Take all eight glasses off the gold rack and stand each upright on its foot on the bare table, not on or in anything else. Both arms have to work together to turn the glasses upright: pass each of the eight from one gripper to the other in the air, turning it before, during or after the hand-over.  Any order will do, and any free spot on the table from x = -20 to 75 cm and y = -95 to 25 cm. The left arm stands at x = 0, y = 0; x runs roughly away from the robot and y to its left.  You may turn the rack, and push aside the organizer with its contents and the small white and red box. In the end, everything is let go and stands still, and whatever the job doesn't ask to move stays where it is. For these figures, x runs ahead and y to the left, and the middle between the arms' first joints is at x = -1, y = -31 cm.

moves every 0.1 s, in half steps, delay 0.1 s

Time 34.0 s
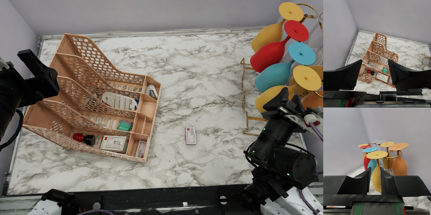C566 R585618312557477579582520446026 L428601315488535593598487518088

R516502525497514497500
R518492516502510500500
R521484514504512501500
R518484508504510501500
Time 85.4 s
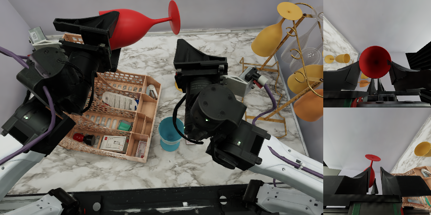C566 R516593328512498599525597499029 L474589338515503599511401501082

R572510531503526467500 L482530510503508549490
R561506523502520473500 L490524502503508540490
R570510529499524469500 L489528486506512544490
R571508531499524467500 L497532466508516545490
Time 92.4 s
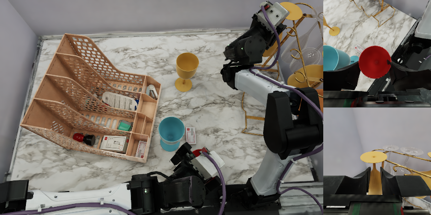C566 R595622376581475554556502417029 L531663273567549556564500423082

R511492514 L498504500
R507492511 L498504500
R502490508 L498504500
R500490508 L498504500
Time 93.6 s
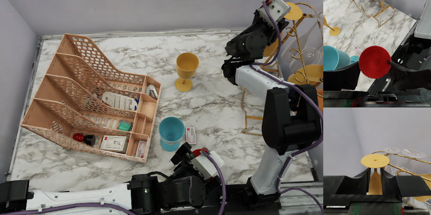C566 R597621379581474552554501416029 L531664274567549556564500423082

L498504500
L498504498
R500500500500502500471 L498504498500500500514
R502500500500502500471 L500504498500500500507
R500500500500502502482 L498504500500500500506
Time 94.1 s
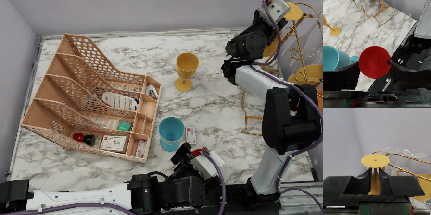C566 R597621379581474552554501416014 L531664274567549556564500424084

R502500498502500502491
R502500498502500502491 L504490501
R502500498502500502491 L504488499
L501464496
L497440495
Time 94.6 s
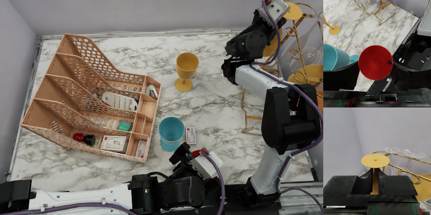C566 R597621379581474552554501416010 L531665274566550556564501424087

R493496495 L494410493
R485494495502496502491 L494378493501500494500
R482492494 L496384493502500491500
R476488495504494501491 L483392496497494488500
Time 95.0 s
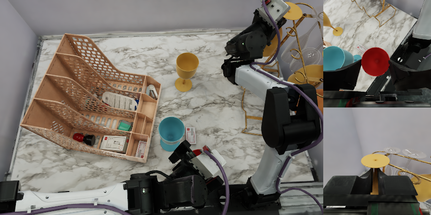C566 R597621379582474552554501416010 L530657273566550556564501423087

R468484495504494501491 L467408501493488487500
R468484495504494501491 L470432503493488489500
R460480497507492503491 L465428510489480478500
R456476497506490501491 L461430519487474470500
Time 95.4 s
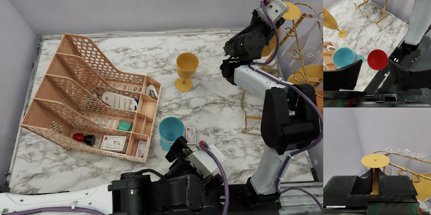C566 R595620379581474552555502416010 L527647273566549557567497426087

R436470500507484503491 L454428525483468463500
R416464500509480504491 L449426528481466459500
R402456491515472511491 L444436535480462457500
R395450480520464518491 L442446535479462460500
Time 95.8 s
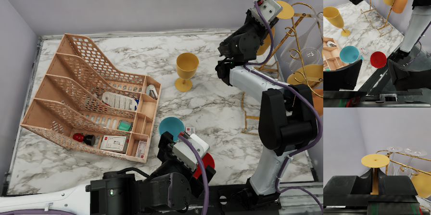C566 R588620379579474556559504419010 L522637275566542562573481435087

R408444465528462526491 L444454533481464459500
R424442451532462532491 L444452533481466459500
R429452450531462536491 L444450533482466457500
R425466457527460537491 L444444535482466457500
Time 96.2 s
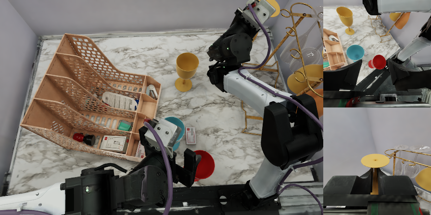C566 R574612375572475565570520431010 L515630279563535569577462449087

R419476461523458538491 L444446535482466455500
R418482461520458536491 L444448533482468455500
R418482461518458537491 L444452533484470456500
R415482460519458539491 L443452531484470456500
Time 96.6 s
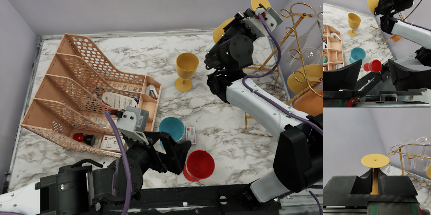C566 R565607369565479573574541446010 L507621284559528576574443464087

R415482460517458539491 L443450531486472454500
R413484460517456539491 L444450533486472454500
R413484460515458540491 L444450533488472454500
R413486458513458540491 L446446533487474452500
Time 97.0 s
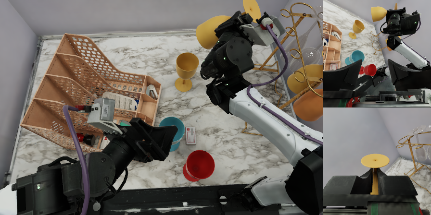C566 R554602362555483581572560464010 L499614289553521582564426478087

R413488458512458543491 L447446530489476449500
R412486456512458543491 L447446530491476449500
R414482456510458545491 L447444530492478446500
R414480454508460545491 L449442530494478446500
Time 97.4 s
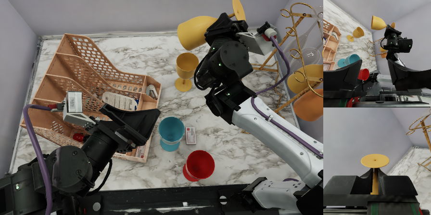C566 R543599356544487589563575480010 L491606293546514588548413489087

R414476454507460548491 L448440532494480446500
R413468452507462550491 L449438530496482446500
R415456451507462552491 L449438530498484445500
R419452448508464554491 L453436527498486445500
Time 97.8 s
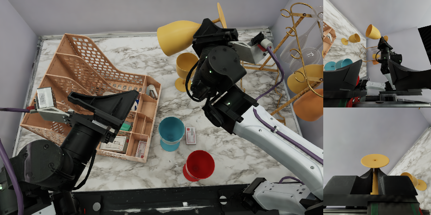C566 R531598351531493595549586490010 L482598299537506593527404496087

R420450446506464554491 L461442529499490449500
R425452447504466554491 L472448533500494455500
R444462459503474542491 L489460523501500467500
R452464461500476539491 L504464526503504475500
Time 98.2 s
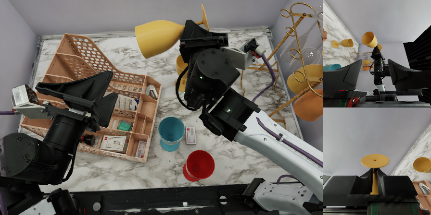C566 R519593344517497598530595498010 L473592304527500596506400498087

R460466466502480534491 L516468525504508483500
R459464464502480534491 L519470529505508487500
R464464467503482530491 L515468523506508488500
R471468472501484524491 L516462515508510488500
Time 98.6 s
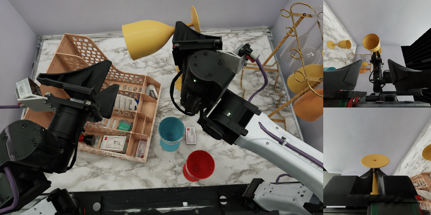C566 R513591341510500599517599499010 L474592309526500597502400500087

R476470477500488520491 L511456512508508488500
R481470478502488520491 L511454512510508488500
R479472478502490518491 L511456512508508488500
R479478480502490516491 L511460512508508490500
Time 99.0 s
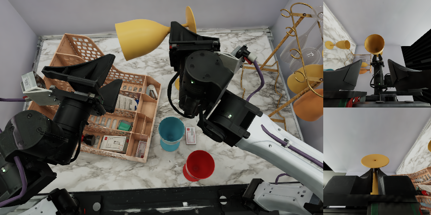C566 R511589339506501600510600498010 L475592313526500596501400500087

R479476480502490516491 L508460510508508490500
R482476484501490514491 L508458507508506490500
R487480487503492512491 L506458501508506490500
R487482489502492508491 L505458497508506490500
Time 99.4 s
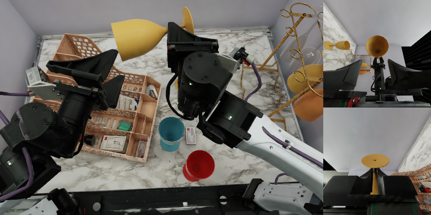C566 R509588338504502600505600498010 L476592315527501596501400500087

R489484488502494508491 L503460495508506490500
R489484488501494506491 L503460493508506490500
R489484488504494507491 L501460494508506490500
R492484492503494505491 L501460494508506490500
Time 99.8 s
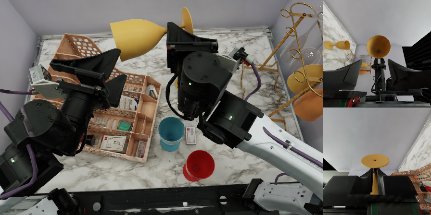C566 R508588337503502600504600498010 L477593316527501596501400501087

R497488495503496503491 L501464494508504492500
R499488496 L501476496505504495500
R503490497 L502490498
R503490497
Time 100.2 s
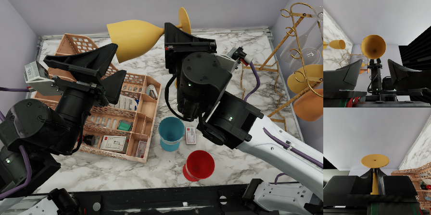C566 R507588337501502600504600498010 L477588316529497596497400498087

R504490499
R504490499
R504492499
R504494499
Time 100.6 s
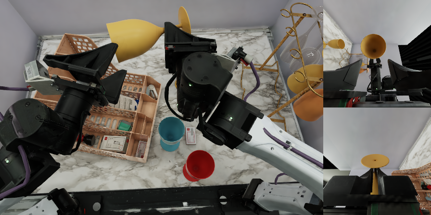C566 R507587337501501600503600499010 L478587315530496595496400497087

R504496499
hold
hold
hold
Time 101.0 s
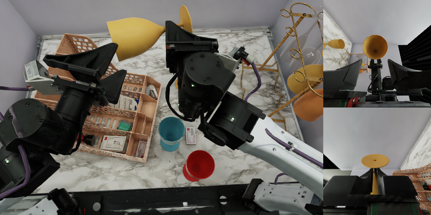C566 R508586336501501600502600499010 L478587315530496595496400497087

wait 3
L503500522498496502500
L507498539497492503500
L507498541497492503500
L512502543497494503500
L513510538495494503500
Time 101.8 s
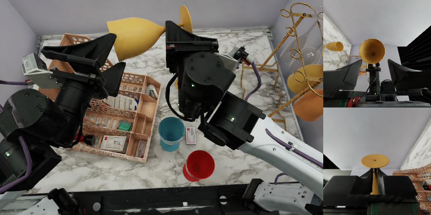C566 R508586336501501600502600499010 L478586320527497596497400498087

L508502535497494503500
L502490520
L502496518
L502502518
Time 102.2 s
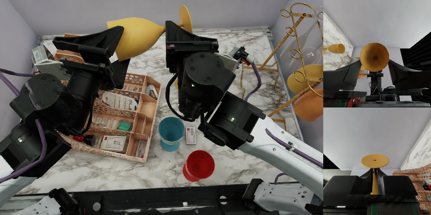C566 R508586336501501600502600499010 L479587325525499597499400500087

L505502521498496502500
L507500521
L508498519
L506500517500496500500
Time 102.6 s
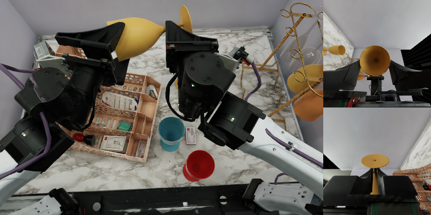C566 R508586336501501600502600499010 L480587328523500597500400501087

L503500514
L504498507
L501496504
L501496504
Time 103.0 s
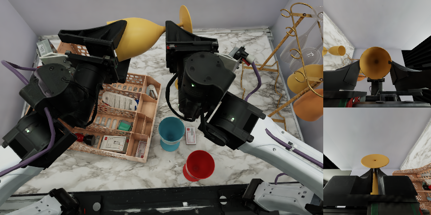C566 R508586336501501600502600499010 L480588329523501597500400501087

L501496504
L501496504
L500496502
L500496502
L500496500
hold
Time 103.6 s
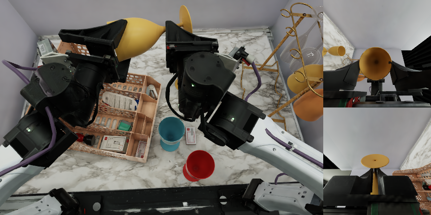C566 R508586336501501600502600499010 L480588330522501598500400501087

hold
hold
hold
hold
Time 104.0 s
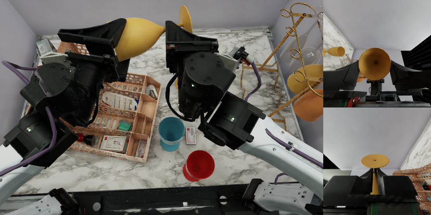C566 R508586336501501600502600499010 L480587330521500598499400500087

hold
L500500500498502502460
L500500500498502502460
L500500500498502500460
L502500500500502500460
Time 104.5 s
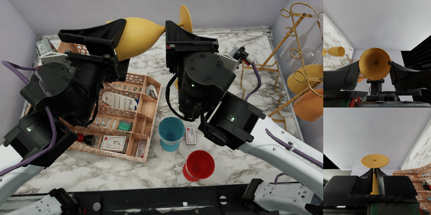C566 R508586336501500600501600500010 L480587330521500598500400501084

L502500498500502500460
R498502500500500500520
R500502500500500500520
R500502500500500500518
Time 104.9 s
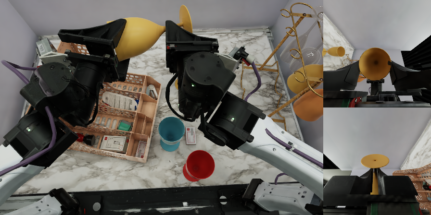C566 R508586336501500600501600500019 L480587330521501598500400501084

hold
hold
hold
hold
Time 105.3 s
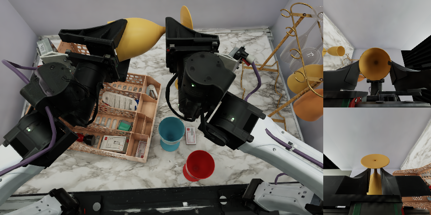C566 R508586336501500600501600500028 L481587330522501597500400501084

R498502474
R498502447
R504506419499502496500
R517506402501504494500
R531506411500510492500
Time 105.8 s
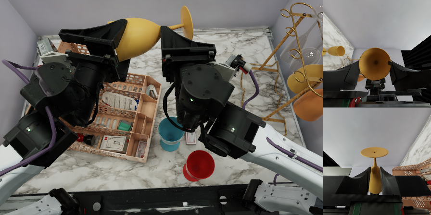C566 R505586328497500600501600500028 L481587330522501597500400501084

R556518430501516475500 L500510510500502510490
R575530449501520461500 L503520522500504518490
R565534471500518461500 L502520520500504518490
R570536474501518457500 L509532533500508529490
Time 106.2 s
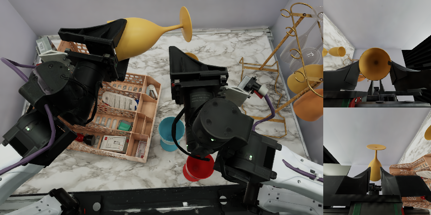C566 R511587317499499600509600501028 L480588331523501597502400500084

R572534472500516453500 L517538539500512539490
R554540476499512457500 L514532536502512534490
R562538476498514455500 L517536537502514536490
R569538478500514455500 L518536535502516538490
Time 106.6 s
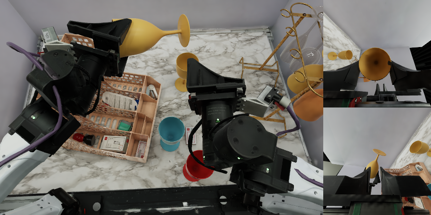C566 R521590313505497600526597501028 L480593336526505597516401501084

R560544483498512455500 L517528531503514534490
R568544483500512455500 L517532537504514538490
R573540486500514455500 L517536537505516540490
R569546489500512455500 L514532536504514538490
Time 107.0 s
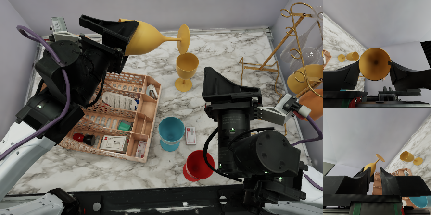C566 R531594310509495599541591501028 L482598341531509595531405499084

R576546491500514455500 L513536540504514538490
R581544494500514455500 L515538540504514538490
R577548497500514455500 L515534540504514538490
R575550498499514451500 L513538542504514538490
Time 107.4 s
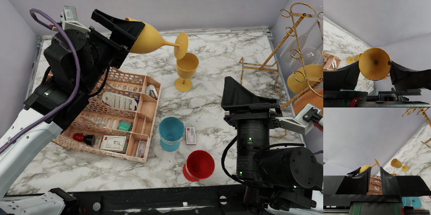C566 R543599308515491599555584499028 L483603347534514593547412496084

R571548498499510451500 L513538542505514540490
R565546498499508451500 L511538541506514538490
R567548499499506449500 L512542544505514540490
R562556501496504444500 L510544547505514542490
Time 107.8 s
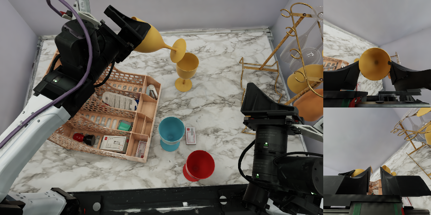C566 R558604307523487597566575494028 L485609353537519591560421492084

R550556503492502446500 L510540545504514538490
R546560504489500443500 L510544545505514540490
R544564506487498441500 L510548547505514542490
R534566507486496446500 L510542543504512538490
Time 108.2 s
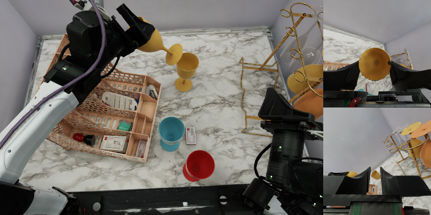C566 R571608306529481594578562489028 L487615359539525588572432487084

R535568509484494446500 L510548545505514540490
R529568512482490447500 L507552548503514542490
R521564512481490453500 L505544542504512536490
R525564511482490455500 L506550546505514540490
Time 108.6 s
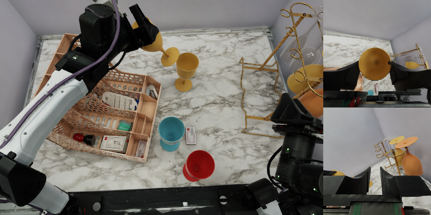C566 R584614305535477591587543478028 L489621366540531586582446481084

R518562515481482453500 L508558545504516544490
R511554514485484460500 L506544538504514536490
R523550509485488458500 L507552541503516540490
R510542510488480456500 L505558540502518545490
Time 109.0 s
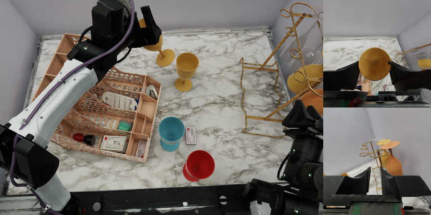C566 R594622305537478590592524468028 L490628372540537584588461475084

R531538499493488448500 L509562549503520549490
R543530488496498446500 L511572551504522552490
R514516497494484454500 L510590545502522553490
R493504506494476464500 L509598541499524551490
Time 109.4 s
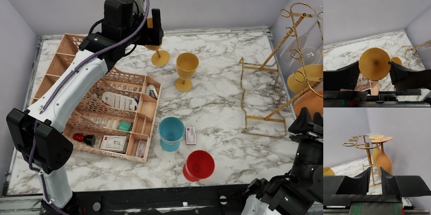C566 R603630303537478590593506463028 L492635379540543581592480466084

R484496510495476477500 L506576527499518539490
R488508519492480492500 L506570519500514527490
R491516523490482502500 L505562511502510518490
R495518526489486507500 L507556511503508512490
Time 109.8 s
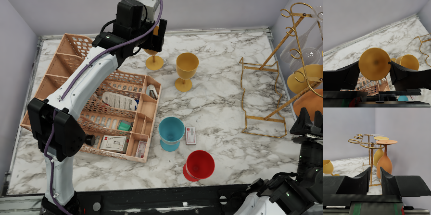C566 R602630304526478594596495472028 L493646383538551577591495459084

R498512521491490506500 L508560510502506510490
R495500513496494501500 L508560510501504506490
R495488507 L510556510
R497482503503498495500 L510552510
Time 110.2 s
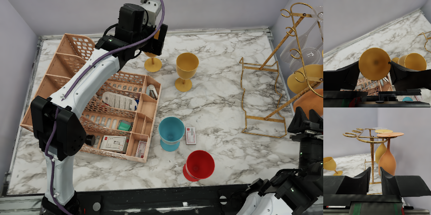C566 R602634307522484596597499477028 L493651384538552577590499457084

R500482500 L510546510
R500482500 L510544508
R500482500 L508544507
R500484502 L508546507
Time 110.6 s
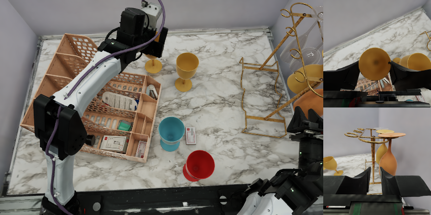C566 R602634307521484596598498478028 L493655385538552577590499457084

R502484500 L508542507
R502490500 L507538505
R500494500 L507532505
L507530503
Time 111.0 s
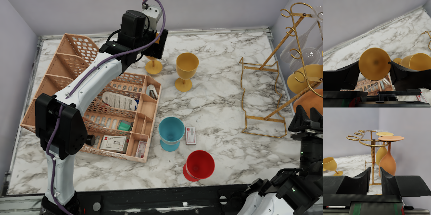C566 R602632307521483596598497478028 L493657385538551577590499457084

L507528503
L507528503
L504528501
L502520500
